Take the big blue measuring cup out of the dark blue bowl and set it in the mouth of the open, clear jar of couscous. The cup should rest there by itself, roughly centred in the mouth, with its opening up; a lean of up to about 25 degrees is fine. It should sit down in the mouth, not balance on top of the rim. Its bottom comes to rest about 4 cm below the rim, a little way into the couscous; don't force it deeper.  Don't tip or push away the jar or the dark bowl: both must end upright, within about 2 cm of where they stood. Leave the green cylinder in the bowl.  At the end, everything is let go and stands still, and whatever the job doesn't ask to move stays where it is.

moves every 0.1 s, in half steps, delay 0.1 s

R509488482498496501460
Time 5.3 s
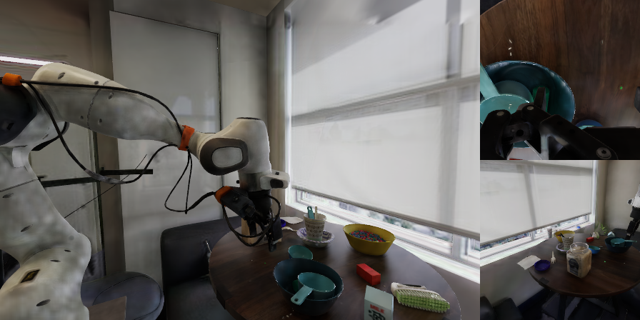C504 R515572389511599513451494587089e394485347

R517476467494490502460
R529466442491480505462
R539460420488474508472
R540466422486474509481
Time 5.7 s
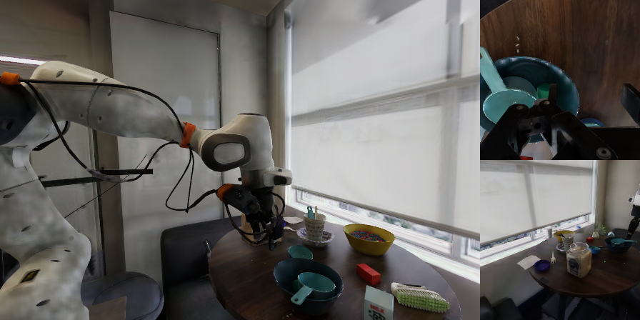C504 R517568384509599512445495584058e396485347

R544476416484472509490
R545486418482470510500
R538492431484474509500
R536498436486476509500
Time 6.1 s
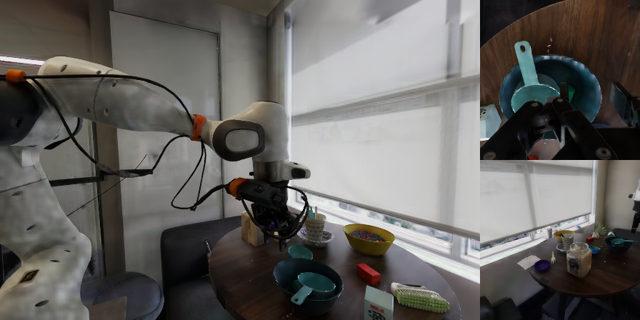C504 R524565372505600506434498575048e402485348

R531502441488478508500
R528504445490480508500
R520502458491486505500
R517502461493488504500
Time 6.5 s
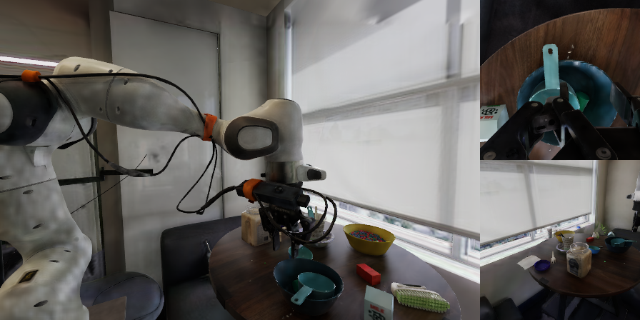C504 R527566367502600504429499570048e406485349

R514502466493490504500
R512502467493492504500
R510502467493492504500
R508502472495494504500
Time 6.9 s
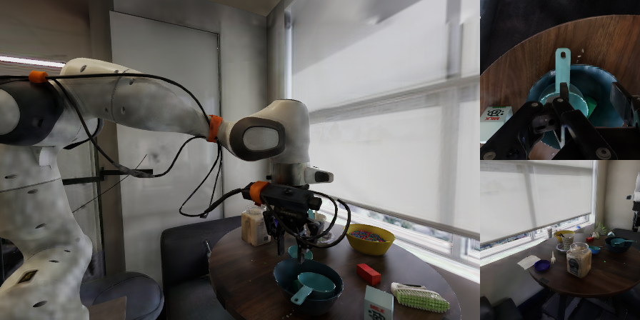C504 R529567363502600502426500568048e409486350

R508502472495494504500
R508502472495496504500
R510502472497496503500
R506500475497496503500
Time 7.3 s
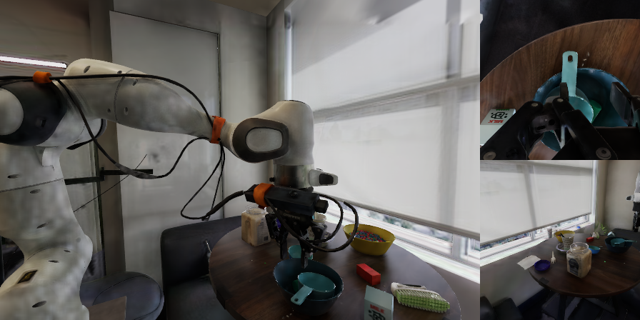C504 R530568361501600501426500567048e410486350

R504498480
R501496485
R501496489
R501496489
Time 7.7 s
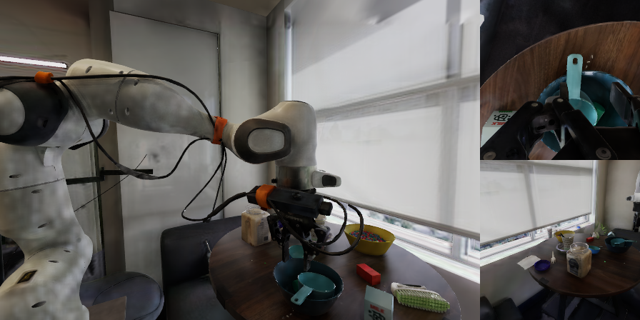C504 R530568360501600501425500567048e411486351

R501496489
R501498491
R500500494
hold
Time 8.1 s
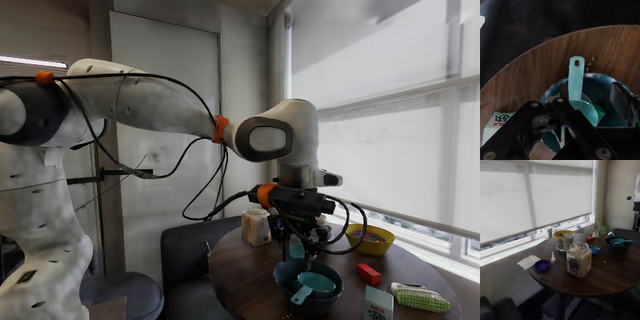C504 R531568359500600500425500566048e411486351

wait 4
R497520497
R496540493500502500500
R494562489500504500500
R496578489499506498500
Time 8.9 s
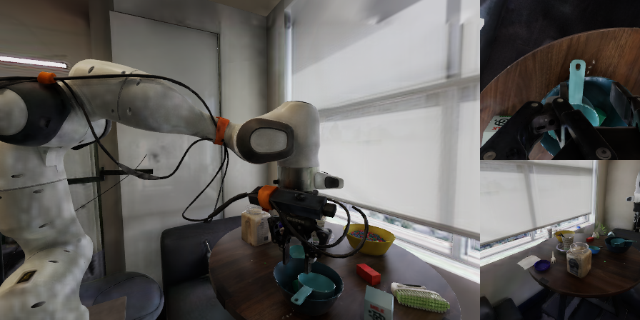C504 R530571358498600500425499566048e412486351

R499564492501504496500
R499560496501504496500
R500552500503504495500
R501538502502504493500
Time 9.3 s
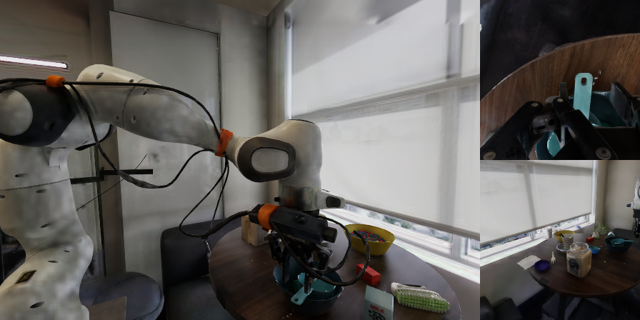C504 R530580357497600499426499567048e414486351

R501538502502504493500
R501536504503504495500
R501530504503504495500
R501530504503504495500
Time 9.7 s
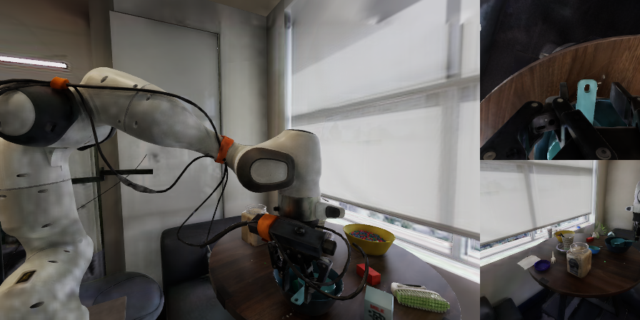C504 R529584356498600499426499567048e415486352

R501528504503504495500
R501524504503504495500
R501524504503504495500
R502524506503504495500
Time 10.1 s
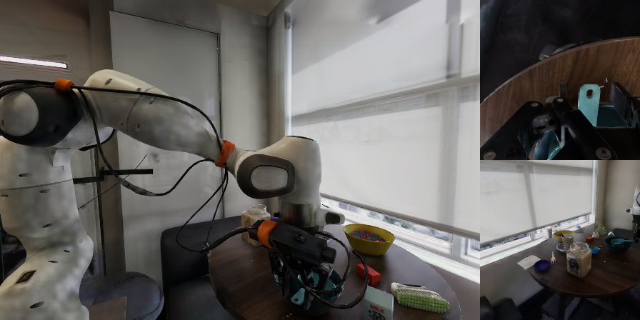C504 R529587356498600498426499567048e416487352

R502522506503504495500
R502522506504504494500
R502518506504504494500
R500514506504504494500
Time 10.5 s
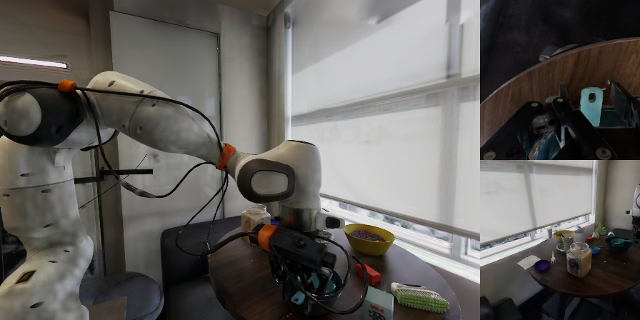C504 R530589356498600498426500567048e416487352

R500510506504504494500
R500508506504504494500
R500506506504504494500
R500506506504504494500
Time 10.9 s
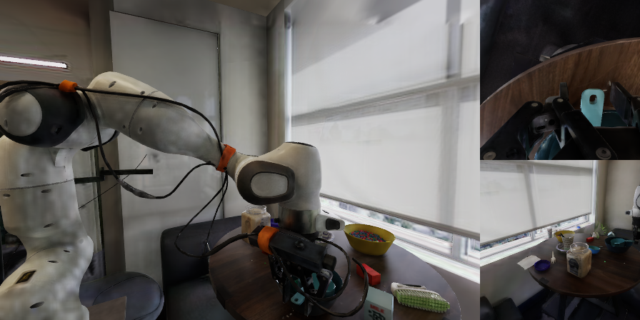C504 R530590356498600498426500567048e416487352

R498504507505504496500
R496502508
R496498506
R497496505
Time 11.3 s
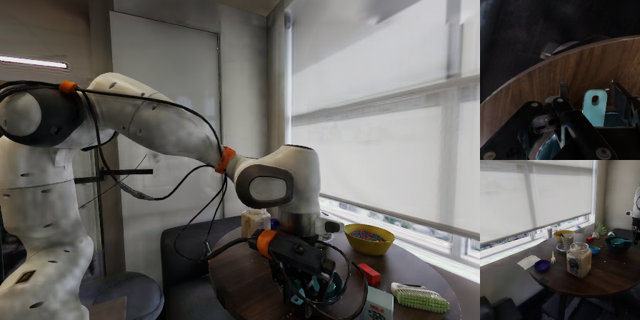C504 R530591356499600499427500568048e416487352

R497494503
R499496503
hold
hold
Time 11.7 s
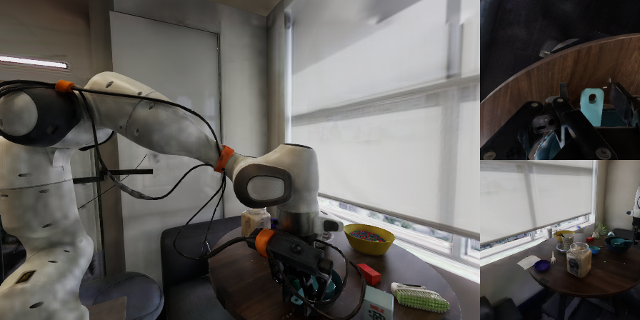C504 R530590357500600500427500569048e415486352

hold
hold
R500502500498500501460
R500502500498500501460
R500500500498500501460
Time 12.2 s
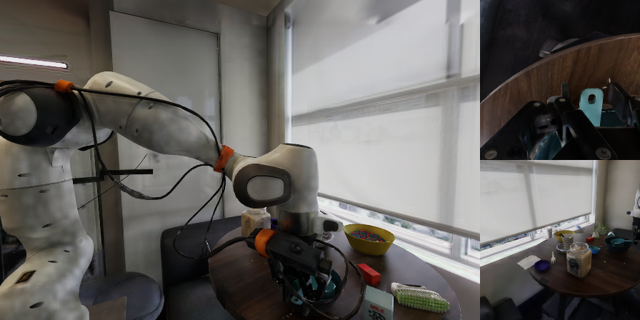C504 R530590357500600500427500569036e415486352

R500500500498500501464
R500500500498500501474
R500500500498498501478
R500500500498498501478
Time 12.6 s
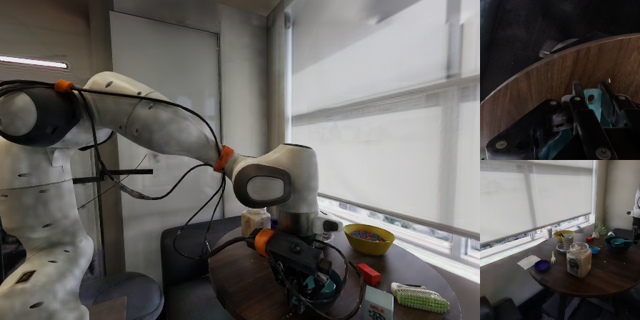C504 R529590357500600500427500569022e415486352

R500500500498498501478
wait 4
R501480497
R501458497
R500420500
R501386502
R499358515503506497490
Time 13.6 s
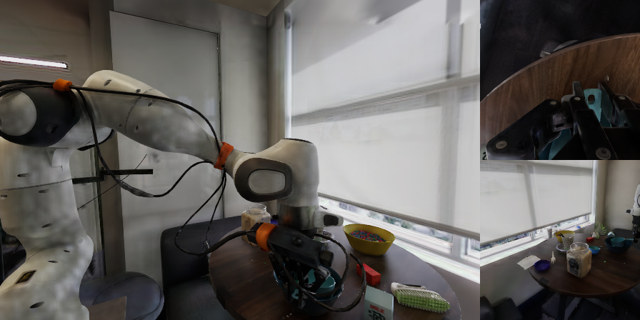C504 R530581357500600499427500568022e413486351

R496344527504510494490
R490348554504514494490
R486358574504516494490
R487380601505518496490
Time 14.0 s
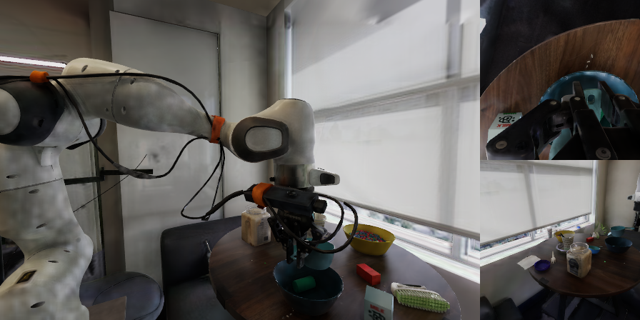C504 R529560365503600501431501573022e408485350

R488400618507520496490
R489428615507518496490
R489450609508518498490
R489462600508516498490
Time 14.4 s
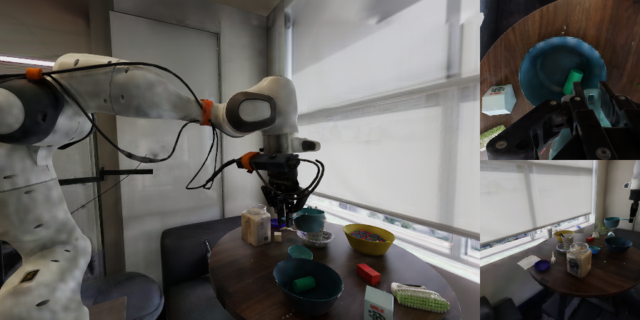C504 R528549380507600502437503577022e406485351

R492474572508512499490
R490478573508512499490
R490482579508512499490
R491482594510514499490
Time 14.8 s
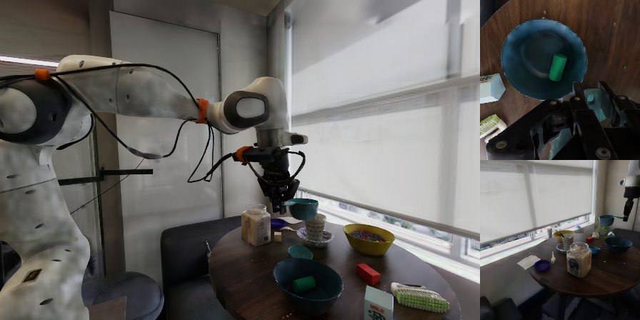C504 R526547390509600502442504581022e405485352

R494484578510510499490
R498488583510510499490
R501490588510512499490
R504492596512512498490
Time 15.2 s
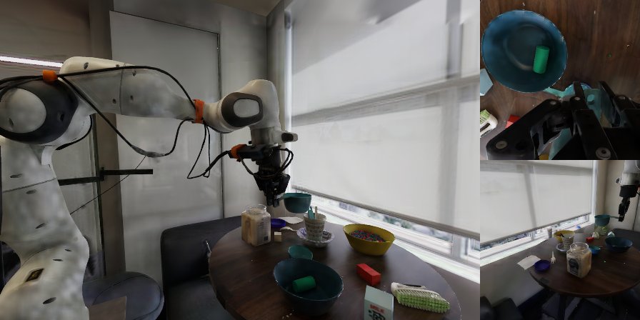C504 R524545401511599503446503584022e405485354

R503494606511512496490
R504498608511512496490
R506498589510510497490
R506498582508508499490
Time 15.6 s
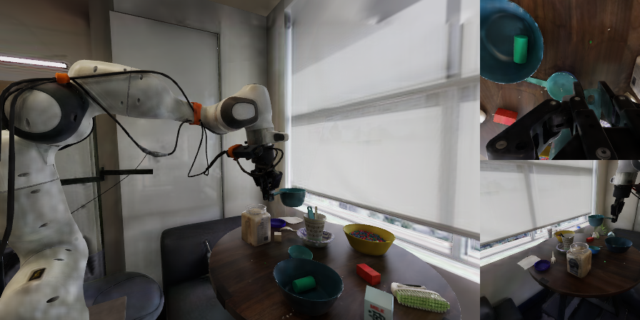C504 R522545415513599505450503587022e407485356

R508498571508508499490
R511496566508506499490
R512498549508504499490
R510498543506504500490
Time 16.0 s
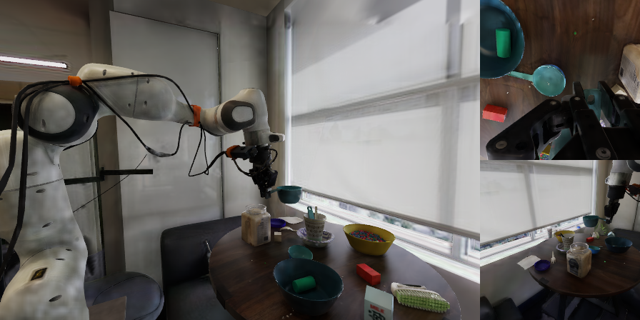C504 R522545423514599505453502588022e408485358

R511498539506504500490
R509496539506504500490
R509496539506504500490
R509498535506502500490
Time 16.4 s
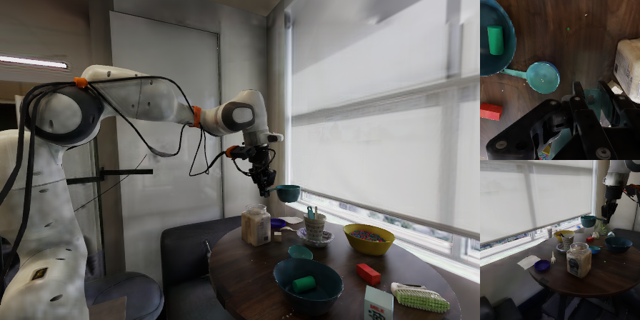C504 R521544427514599506454502589022e409486359

R511498532506502500490
R511498532506502500490
R509498533506502500490
R509498529
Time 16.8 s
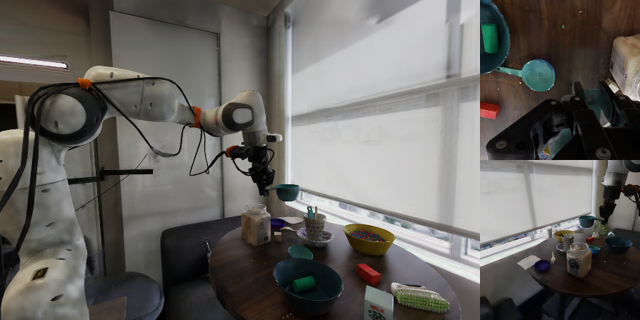C504 R521544429515599506454501589022e410486360

R510498524
R510498518
R511498515
R511498515
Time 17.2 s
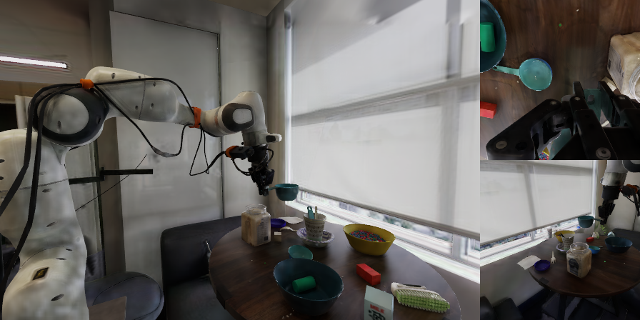C504 R521544430515599506454501589022e411486360

R511498515
R509500514
R506500511
R502500506
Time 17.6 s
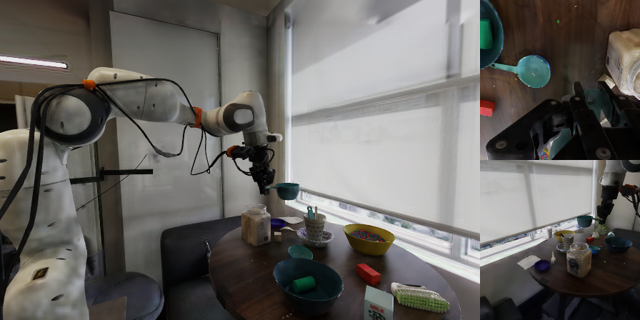C504 R522544432515599508455500589022e411486361

hold
hold
hold
R499500496
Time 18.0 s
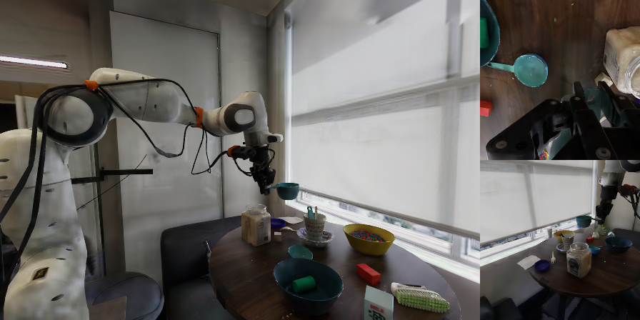C504 R523544432515599509455499589022e412486361

R499500496
R499500496
R499500496
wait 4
R480506511
R464510524
R443516539
R426520551
R417522554
R414522553
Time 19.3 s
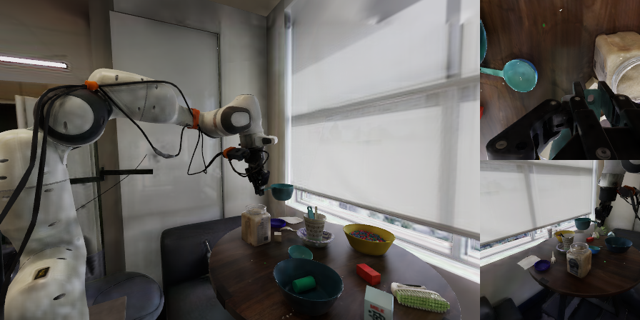C504 R514547441513599509454498589022e409486361

R417522548
R420522545
R425520541
R430520538
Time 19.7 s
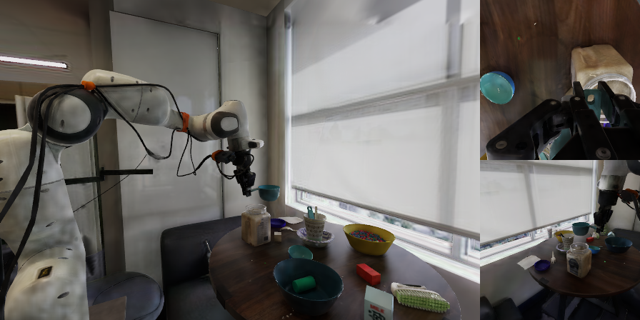C504 R504549448513599509454498589022e406485360

R439520533
R446520528
R456524521
R465526516
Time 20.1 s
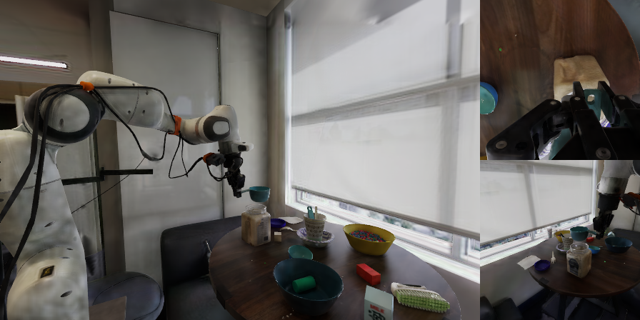C504 R495552454513599509454497589022e404485360

R475528508
R482528502
R487530498
R491532497
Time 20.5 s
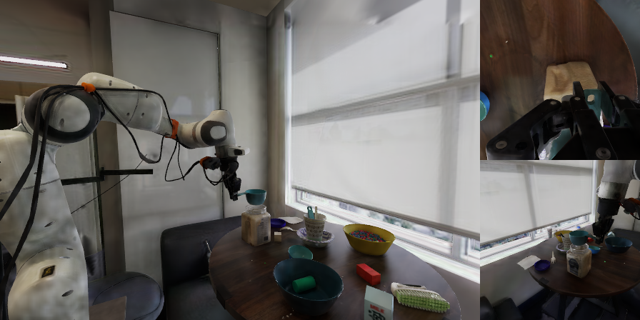C504 R493556455513599509454497589022e403485360

R492532494
R492532494
R494532496
R494532496
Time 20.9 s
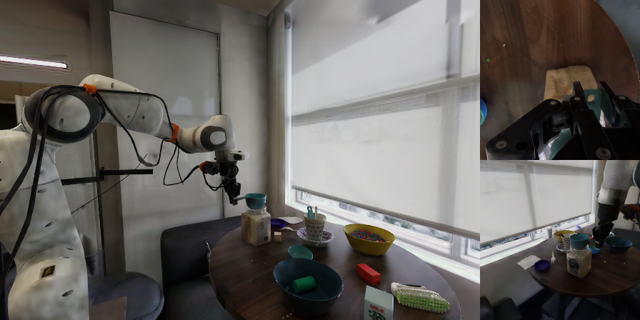C504 R493561455513599509455497589022e403485360

R494522496
R494522496
R497520497
R497518497
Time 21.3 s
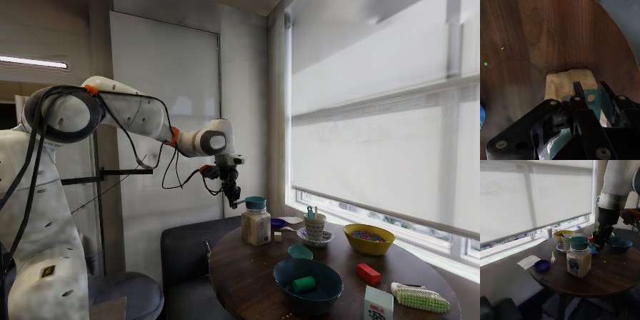C504 R493564455513599509455497589022e403485360

R497520497
R497520497
R497520499
R497520499
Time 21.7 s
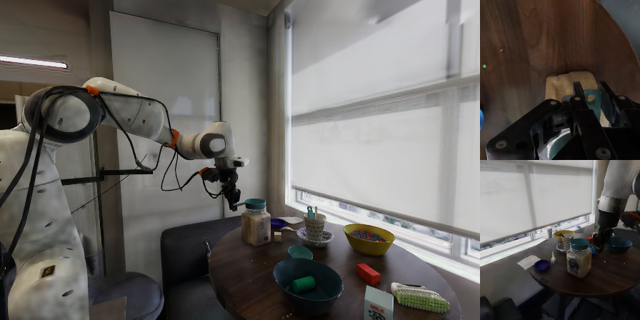C504 R493566455513599510455497589022e403485360

R497516497
R497512497
R497510497
R497508497
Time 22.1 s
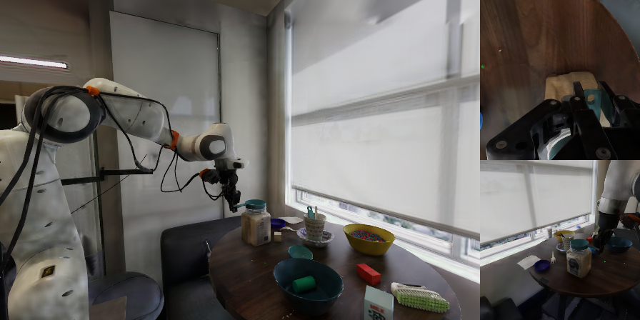C504 R493567455513599510455497589022e403485360

R497508497
R497508497
R497508497
R497506497
R495504497
R495502497
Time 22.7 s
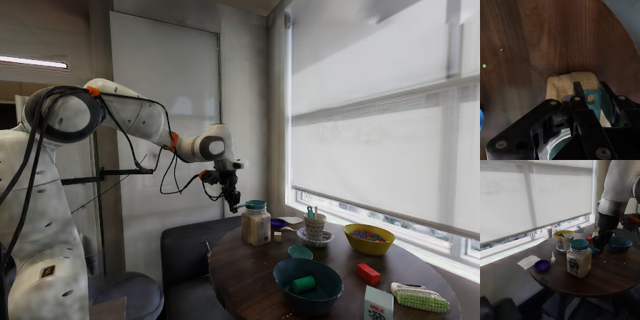C504 R493568455515598509455499589022e403485360

R495502497
R495502497
R495500497
R497500499
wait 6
R497500499498500501526
